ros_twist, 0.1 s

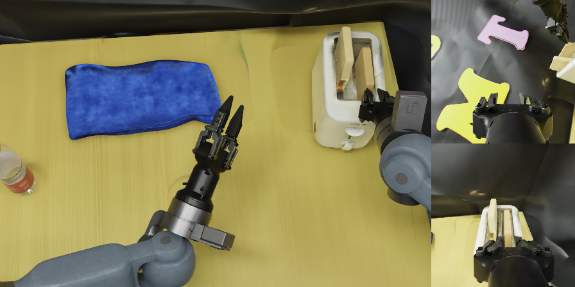R 595 -321 203, 75 -10 -65, -12 -99 0, 20. L 534 -35 306, 86 -45 24, 4 -40 -91, 49. Camera 116 29 1195, 37 -3 -93, -7 -100 0

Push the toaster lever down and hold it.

right_twist: {linear: {x: -0.149, y: 0.051, z: -0.016}, angular: {x: 0.00, y: 0.00, z: 0.00}}
right_gripper: {position: 0.021}
left_twist: {linear: {x: 0.000, y: 0.000, z: 0.000}, angular: {x: 0.00, y: 0.00, z: 0.00}}
left_gripper: {position: 0.050}
